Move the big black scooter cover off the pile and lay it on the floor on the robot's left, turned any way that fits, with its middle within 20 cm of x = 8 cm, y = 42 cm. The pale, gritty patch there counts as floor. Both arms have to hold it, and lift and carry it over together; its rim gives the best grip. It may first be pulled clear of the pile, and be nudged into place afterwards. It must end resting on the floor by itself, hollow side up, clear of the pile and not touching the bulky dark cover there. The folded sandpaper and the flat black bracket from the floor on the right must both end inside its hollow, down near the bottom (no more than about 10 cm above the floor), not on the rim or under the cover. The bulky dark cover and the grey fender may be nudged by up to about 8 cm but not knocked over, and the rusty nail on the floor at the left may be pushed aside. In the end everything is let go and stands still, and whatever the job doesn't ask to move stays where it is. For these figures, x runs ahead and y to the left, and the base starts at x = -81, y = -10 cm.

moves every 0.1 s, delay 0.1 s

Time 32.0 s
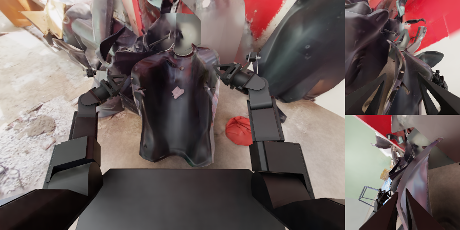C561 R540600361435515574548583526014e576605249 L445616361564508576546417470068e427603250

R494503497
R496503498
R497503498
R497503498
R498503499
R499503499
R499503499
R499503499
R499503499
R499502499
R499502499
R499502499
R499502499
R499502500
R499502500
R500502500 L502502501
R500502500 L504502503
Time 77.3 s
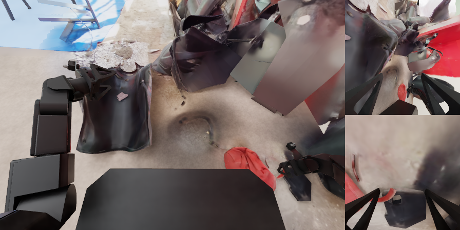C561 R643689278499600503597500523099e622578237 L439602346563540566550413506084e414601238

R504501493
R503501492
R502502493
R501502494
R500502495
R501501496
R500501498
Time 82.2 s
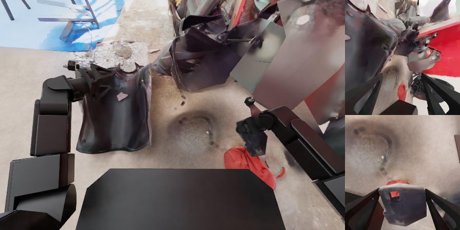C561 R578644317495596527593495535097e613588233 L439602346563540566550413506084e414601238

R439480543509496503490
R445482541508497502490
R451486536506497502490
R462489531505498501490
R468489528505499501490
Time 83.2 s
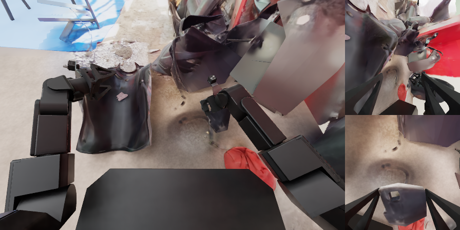C561 R543635339489591541591493541097e592596254 L439602346563540566550413506084e414601238

R499494508
R502493509
R502493508
R501495507
R501498503
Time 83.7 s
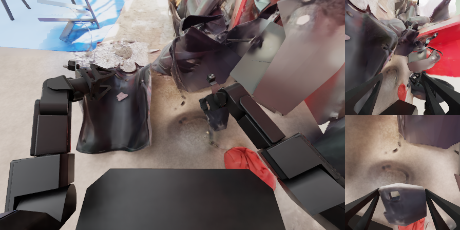C561 R542634341489590542591492541097e592596256 L439602346563540566550413506084e414601238

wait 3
B502504501
B503509502
B504514502
B505518502
B505519502
B505520502
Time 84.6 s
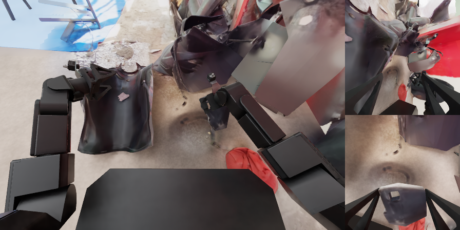C561 R542634341489590542591492541097e592596256 L439602346563540566550413506084e414601238

B505519502
B505519502
B506519502
B506520503
B505520503
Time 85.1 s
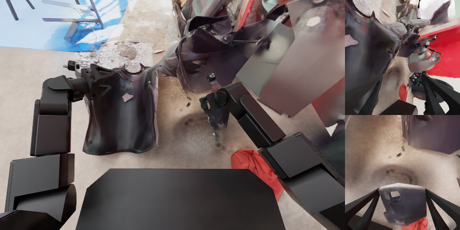C561 R542634341489590542591492541097e592596256 L439602346563540566550413506084e414601238

B505520502
B505520502
B505519502
B505519502
B505519503
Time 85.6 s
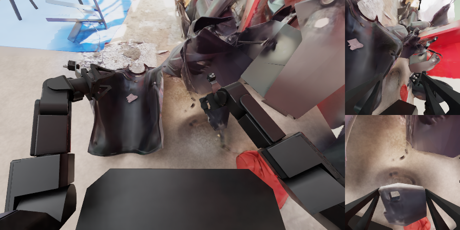C561 R542634341489590542591492541097e592596256 L439602346563540566550413506084e414601238

B505519502
B505520502
B505520502
B505520502
B505520503
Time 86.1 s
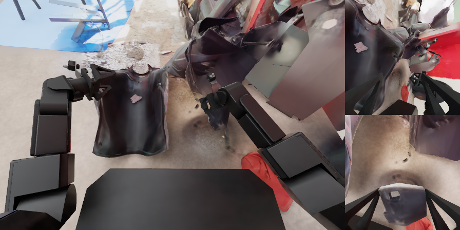C561 R542634341489590542591492541097e592596256 L439602346563540566550413506084e414601238

B505520503
B505519502
B505519502
B506519502
B506519502
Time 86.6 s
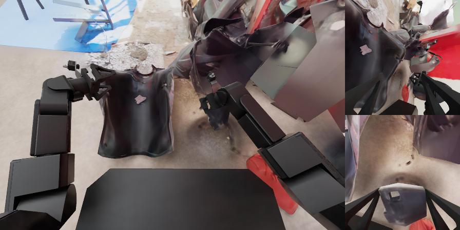C561 R542634341489590542591492541097e592596256 L439602346563540566550413506084e414601238

B506520502
B505520502
B505520502
B505520502
B505519502
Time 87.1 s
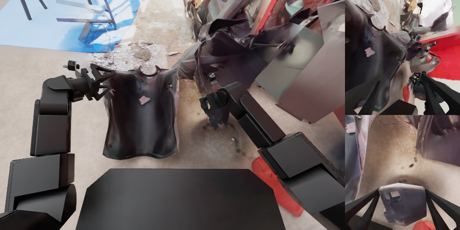C561 R542634341489590542591492541097e592596256 L439602346563540566550413506084e414601238

B505519502
B505519503
B505519503
B505520502
B505520502
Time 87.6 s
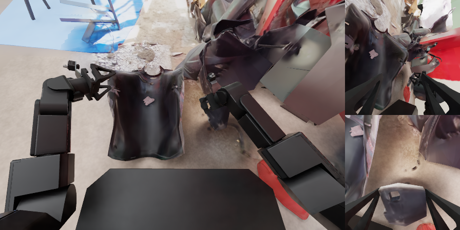C561 R542634341489590542591492541097e592596256 L439602346563540566550413506084e414601238

B505520502
B505520502
B505519502
B505519502
B505519502
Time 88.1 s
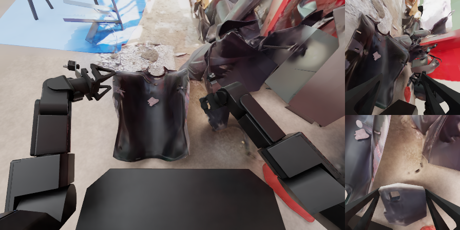C561 R542634341489590542591492541097e592596256 L439602346563540566550413506084e414601238

B505519503
B505520502
B505520502
B505520502
B505520502
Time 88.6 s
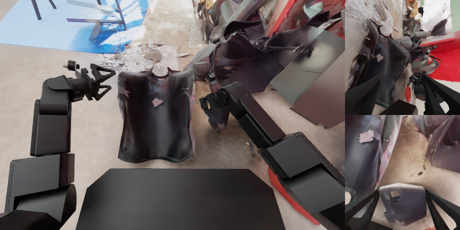C561 R542634341489590542591492541097e592596256 L439602346563540566550413506084e414601238

B506519503
B506519503
B506519502
B505520502
B505520502
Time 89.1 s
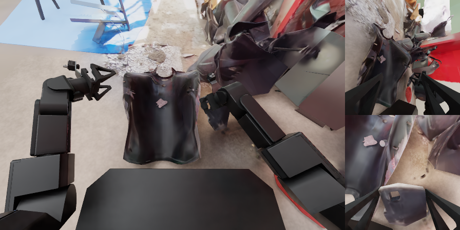C561 R542634341489590542591492541097e592596256 L439602346563540566550413506084e414601238

B505520502
B505520502
B505519502
B505519502
B505519503
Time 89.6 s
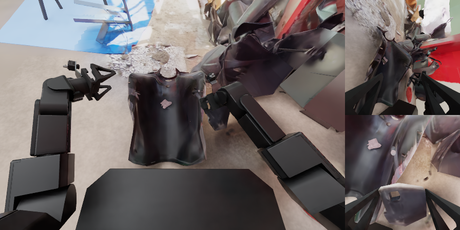C561 R542634341489590542591492541097e592596256 L439602346563540566550413506084e414601238

B505519503
B505520502
B504515501
B503510501
B501506501
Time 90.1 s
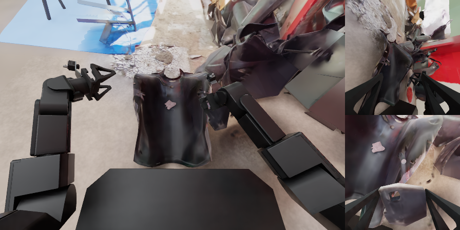C561 R542634341489590542591492541097e592595256 L439602346563540566550413506084e414601238

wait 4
R496501500
R493501501500499499490
R485502501500497499490
R476502502500495499490
R463503502499494499490
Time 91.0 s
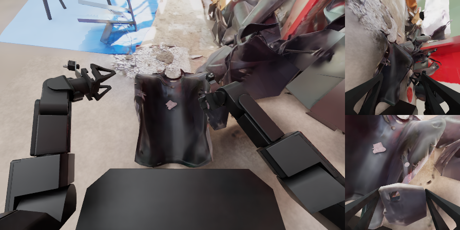C561 R540634342489590542590491543097e590595258 L439602346563540566550413506084e414601238

R457504502499492498490
R447505503499490498490
R443506503499490498490
R437507503498489498490
R434507502498488497490
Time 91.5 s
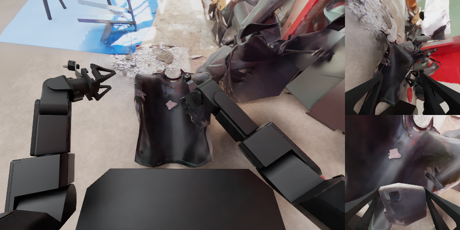C561 R517635343486591539583489555097e577596266 L439602346563540566550413506084e414601238

R436514503498489497490
R439522503498489497490
R459541500498492496490
R476555499498496496490
R495560496496499496490
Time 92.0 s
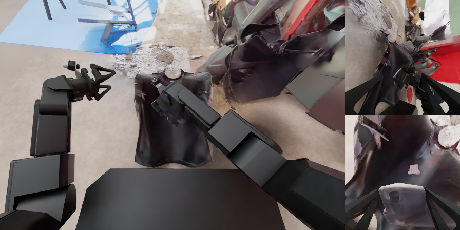C561 R488643345480591537572488569097e558593276 L439602346563540566550413506084e414601238

R504556495496500496490
R507541498498501497490
R502532498
R498520499
R499513499
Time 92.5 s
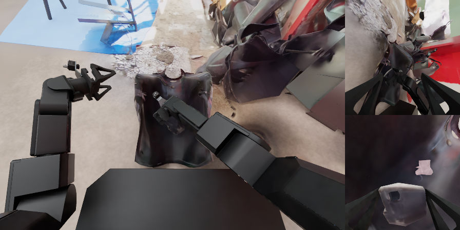C561 R489664345483592534572488568097e551592277 L439602346563540566550413506084e414601238

R499506499
R498503499e499497505
R496501499e499497505
R499500501
R502501502
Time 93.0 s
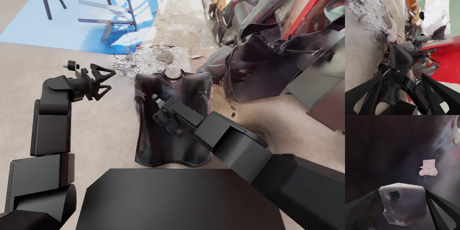C561 R488667344483593533571488569097e549591279 L439602346563540566550413506084e414601238

R501501501
hold
hold
hold
hold
R500501500500500500514
